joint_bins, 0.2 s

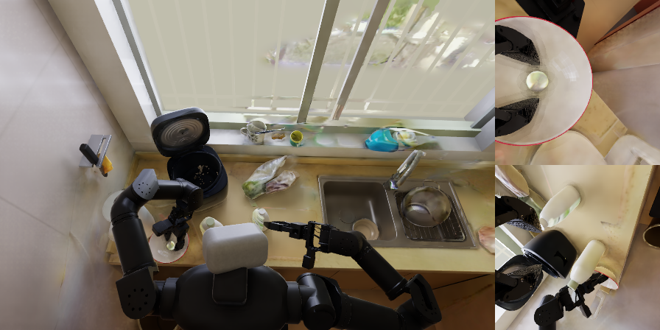R joints 38 -74 -25 -135 63 -37 3, 326 -128 213, 36 80 -48, -33 60 73, 58. L joints -105 27 -144 -91 -51 -69 -21, 276 314 25, -35 35 -87, 71 70 0, 58. Camera -91 -36 1322, 53 1 -85, 3 -100 1

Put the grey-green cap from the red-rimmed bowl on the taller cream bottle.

128 128 128 128 128 128 128 161 128 128 127 128 130 129 126 55
